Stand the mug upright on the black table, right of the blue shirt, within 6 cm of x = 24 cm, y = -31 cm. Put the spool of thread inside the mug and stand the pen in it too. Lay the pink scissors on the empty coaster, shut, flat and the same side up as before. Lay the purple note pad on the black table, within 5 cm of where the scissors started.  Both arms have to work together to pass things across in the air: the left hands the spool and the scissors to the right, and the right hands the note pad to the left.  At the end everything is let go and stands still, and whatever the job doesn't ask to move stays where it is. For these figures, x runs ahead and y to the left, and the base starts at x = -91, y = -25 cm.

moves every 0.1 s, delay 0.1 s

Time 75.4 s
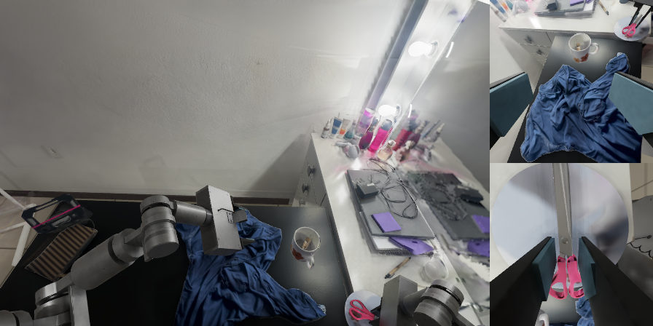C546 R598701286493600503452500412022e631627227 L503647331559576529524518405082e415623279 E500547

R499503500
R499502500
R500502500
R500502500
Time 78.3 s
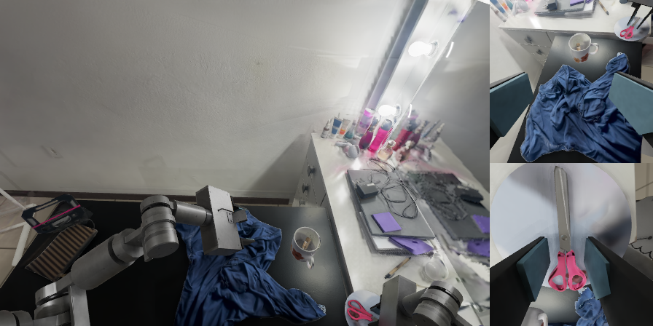C546 R598701286494600503453500412036e631627228 L503647331559576529524518405082e415623279 E500547

R500463500
R505459514501500500540
R511458526501500500540
R513458529501500500530
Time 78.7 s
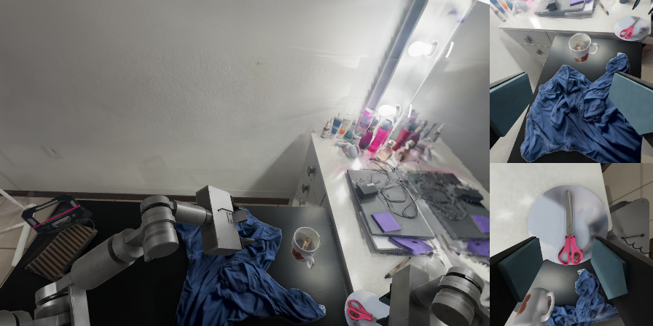C546 R599685289494600503453499412061e633626233 L503647331559576529524518405082e415623279 E500547

R513458529501500500510
R508475518
R502494507
hold
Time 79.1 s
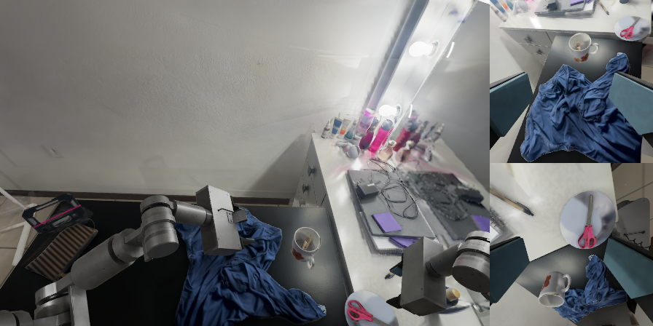C546 R603671299494600504453501412081e635624245 L503647331559576529524518405082e415623279 E500547

hold
hold
R501501502500501500500e500500502
R503504511500504500500e500499506
R506507522500508500500e500498513
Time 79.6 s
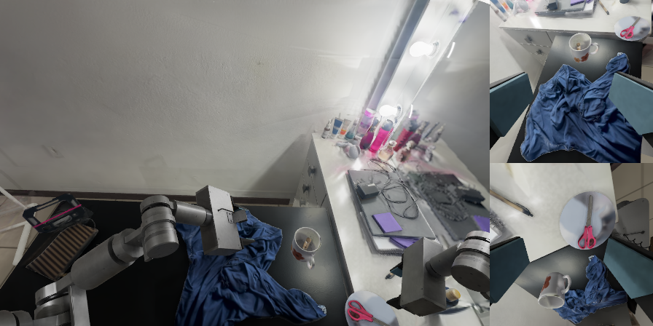C546 R604672299494600504451500413081e635624246 L503647331559576529524518405082e415623279 E500547

R510508531501512501500e500497517
R514509539502515501500e499496521
R518509545502518501500e499494526
R522508549502520501500e499492528
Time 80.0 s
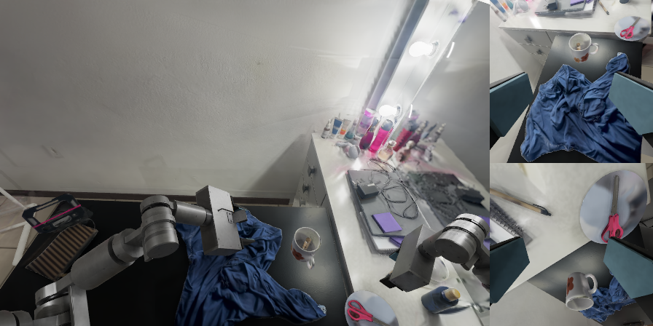C546 R609676314494600507435501424081e635622253 L503647331559576529524518405082e415623279 E500547

R525506551502521501500e499490530
R527504550503521502500e500488529
R528502548504521502500e500488527
R529500544503521502500e499487526
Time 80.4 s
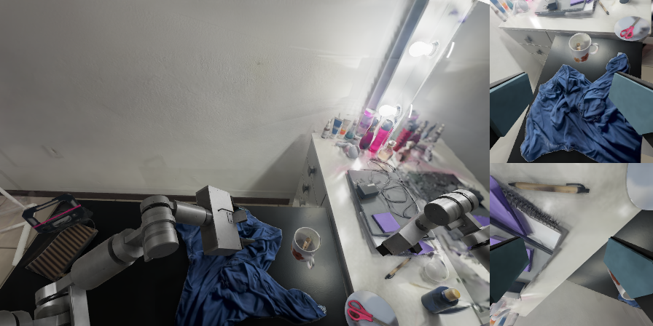C546 R620679336494599513414502449081e635618265 L503647331559576529524518405082e415623279 E500547

R528498539503520503500e499487524
R525497533504517503500e500488520
R522497526503514502500e500489516
R517497518502511501500e500491513
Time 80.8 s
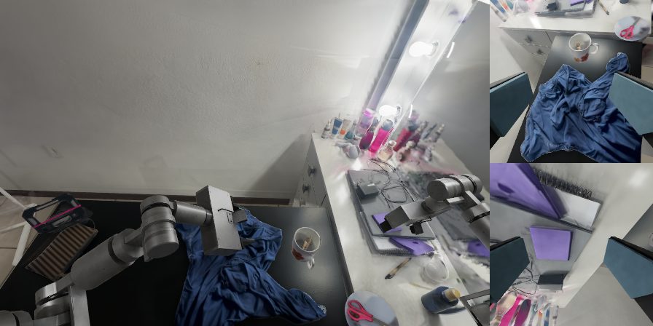C546 R631679352495598519403500476081e634613275 L503647331559576529524518405082e415623279 E500547

R509498510501506501500e500495507
R503500503e499498503
hold
hold
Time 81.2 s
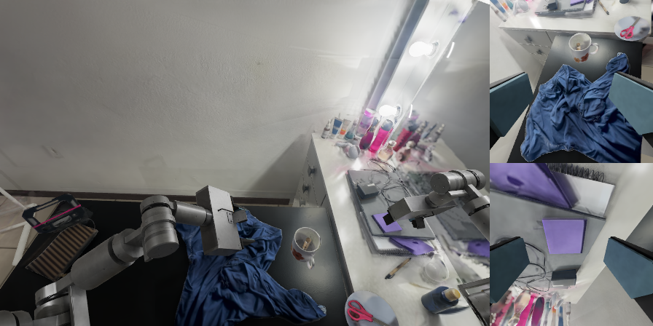C546 R635678356495598521401499484081e634611278 L503647331559576529524518405082e415623279 E500547

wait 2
R501513501e497502501
R503536500e491505502
R504539497499500499500e490506501
R502519496e495503501
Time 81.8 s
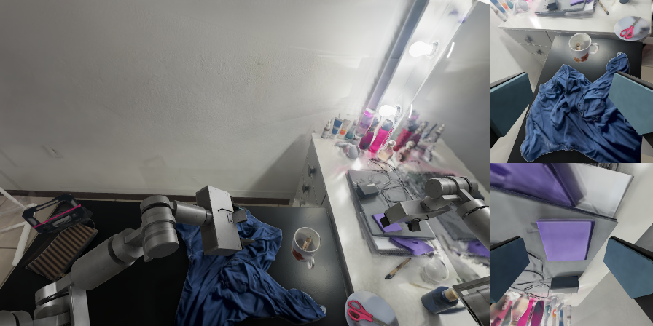C546 R636687356495598522401499484081e632612278 L503647331559576529524518405082e415623279 E500547

R500503499
hold
hold
hold
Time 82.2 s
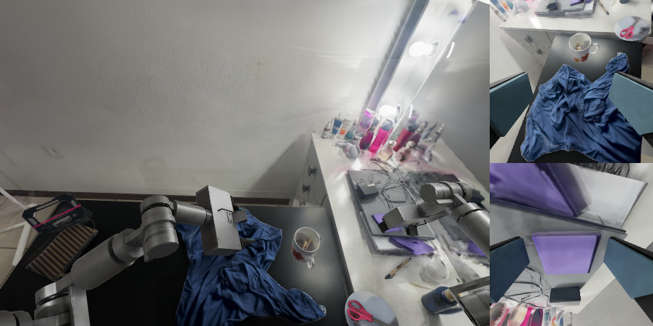C546 R636690355496598520401499484081e631612278 L503647331559576529524518405082e415623279 E500547

hold
R500501500
R500502501
R500503501
R500503501
R499502501
R499502501
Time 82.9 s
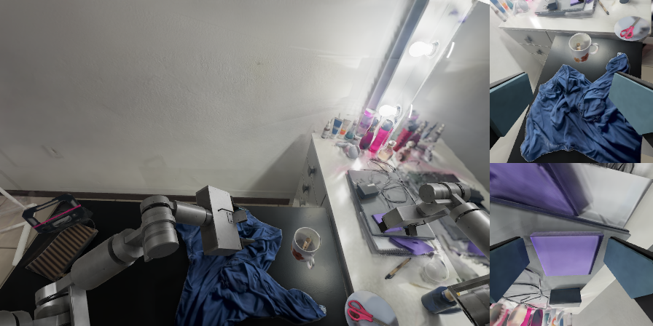C546 R636691356496598520401499484081e630612279 L503647331559576529524518405082e415623279 E500547

R500502501
R500502501
R500503501
R500503501
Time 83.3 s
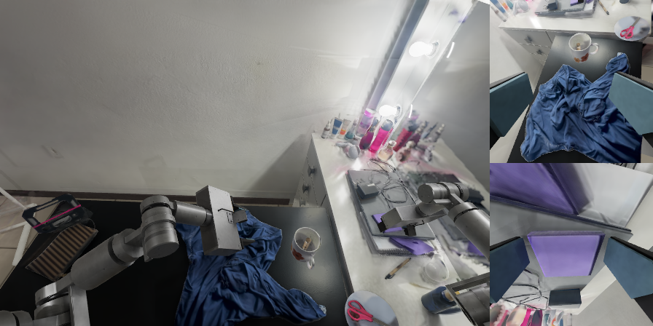C546 R636692356496598520401499484081e630612279 L503647331559576529524518405082e415623279 E500547

hold
hold
R500502500
R500502500
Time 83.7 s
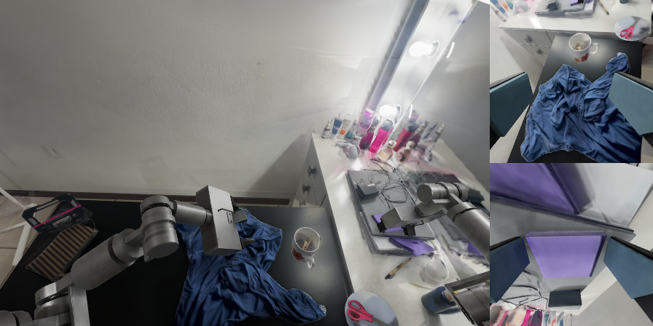C546 R636692356496598520401499484081e629612280 L503647331559576529524518405082e415623279 E500547

R500502500
R500502500
R500502500
R500502500
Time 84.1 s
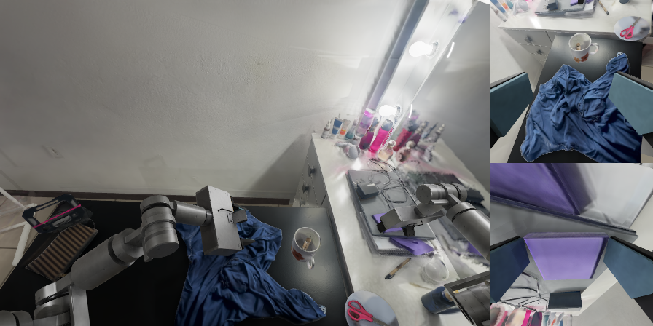C546 R636693356496598520401499484081e629612280 L503647331559576529524518405082e415623279 E500547

R500502500
R500502500
R500502500
R500502500
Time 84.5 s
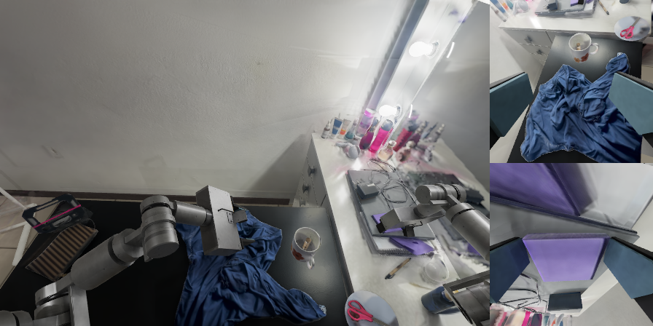C546 R636694356496598520401499484081e629612280 L503647331559576529524518405082e415623279 E500547

R500500500
hold
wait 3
R500499500
R500499500500500500460
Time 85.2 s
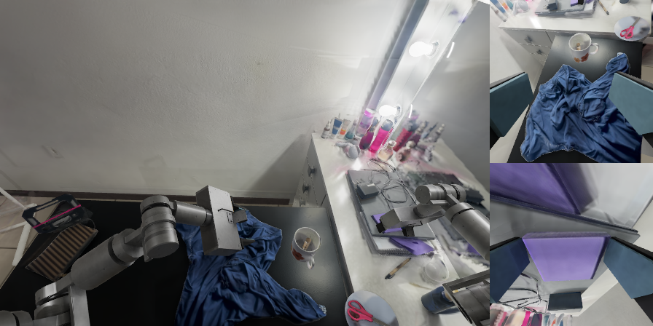C546 R636694357496598521401499484081e629612280 L503647331559576529524518405082e415623279 E500547

R500499500500500500460
R500500500500500500460
R500500500500500500460
R500500500500500500460
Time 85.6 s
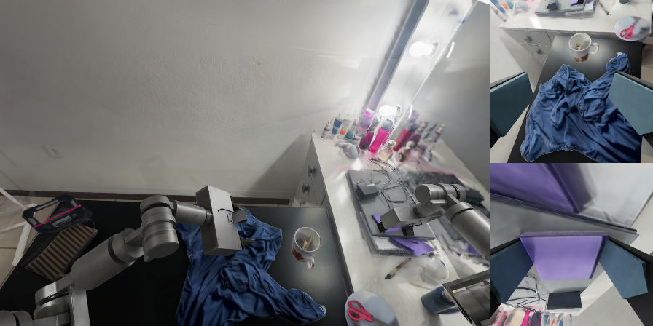C546 R635693357496598521401499484070e629612280 L503647331559576529524518405082e415623279 E500547

R500480500
R500460500
R491460499
R480465498
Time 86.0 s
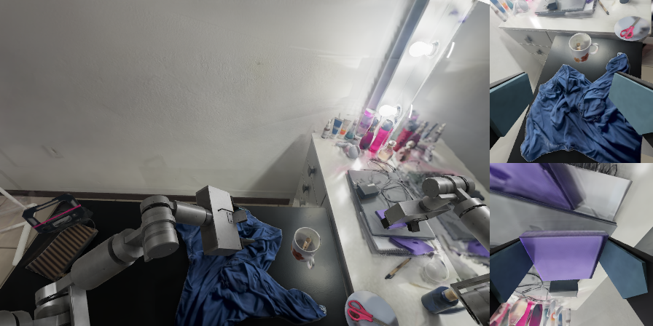C546 R634683356496598520401499484070e632611279 L503647331559576529524518405082e415623279 E500547

R477466498
R477466497
R477466497
R476466497
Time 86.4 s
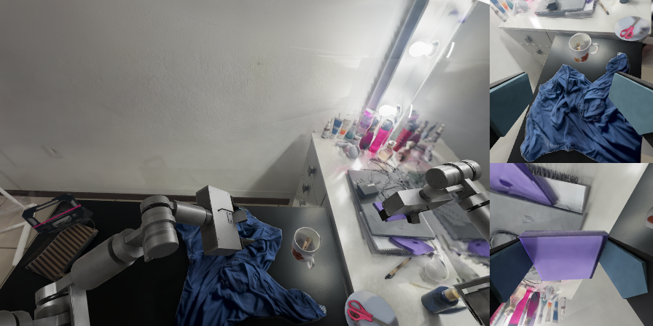C546 R625668354496598520401499484070e632611279 L503647331559576529524518405082e415623279 E500547

R487481499
R497496501
hold
hold
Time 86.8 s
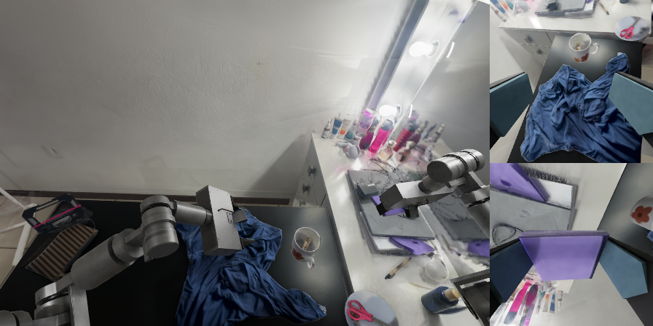C546 R620660354496598521401499483070e631610281 L503647331559576529524518405082e415623279 E500547

hold
R488502502500496500490e495501503
R453506505500483500490e481503510
R410509506500467500490e464505518
R377508500502455500490e449504523
R357502490504447500490e438501522
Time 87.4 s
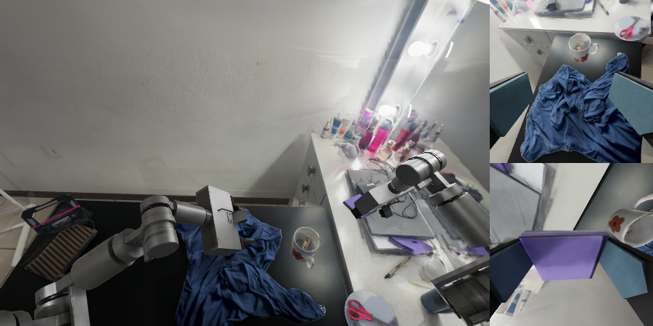C546 R592664355490598518414500449070e620611285 L503647331559576529524518405082e415623279 E500547

R352496476505444499490e432497520
R361489465507446499490e433493514
R381486460508452500490e441492508
R411487463507463500490e454492503
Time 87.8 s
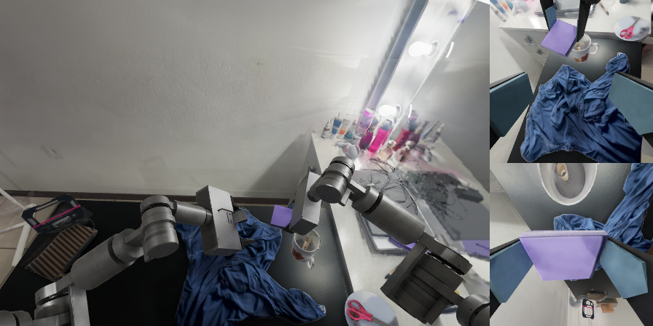C546 R532661343477596513479508403070e593610292 L503647331559576529524518405082e415623279 E500547

R449491475505478500490e473495501
R481496490502492500490e490498500
R497499499
hold
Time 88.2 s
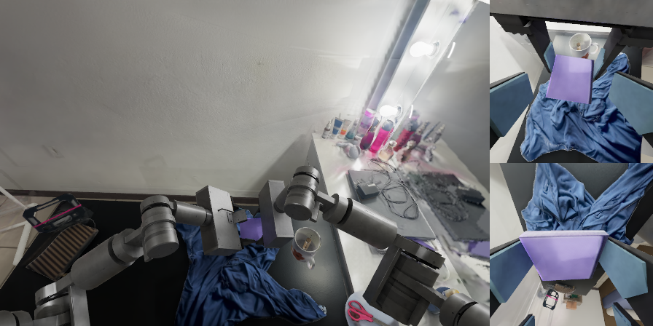C546 R513658334473596511507514401070e582608293 L503647331559576529524518405082e415623279 E500547

hold
hold
L499505501499503502500e500496506
L497513505497509508500e500485520
L493516508496513511500e501477529
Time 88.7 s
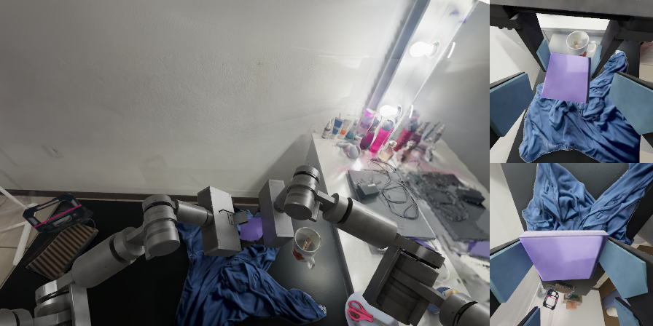C546 R513658334473596511507514401070e582608293 L503649330557578524519516403082e415622281 E500547

L493509508496510508500e501481522
L497502505498503503500e501491510
L500499502
hold
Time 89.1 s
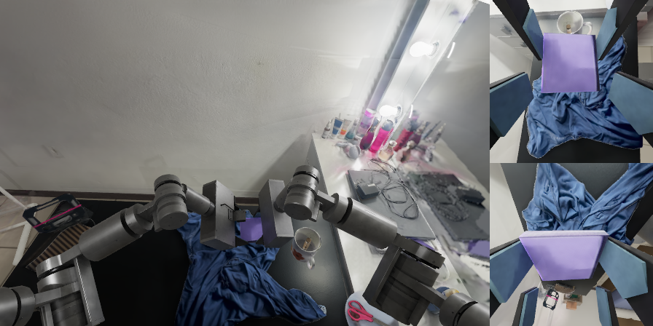C546 R513658334473596511507514401070e582608293 L500653333551585515507513401082e415615288 E500547

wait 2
L504505501e502500499
L511512503e507500499
L511513503e507500499
L506506500e503500499
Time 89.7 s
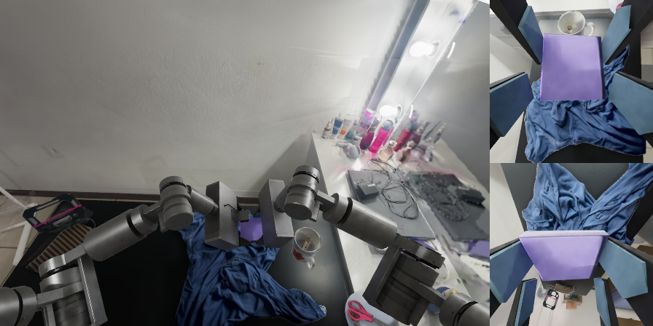C546 R513658334473596511507514401070e582608293 L503656334552584515508513401082e416615288 E500547

L501501499
L500501500
hold
hold
L500500500501501500460
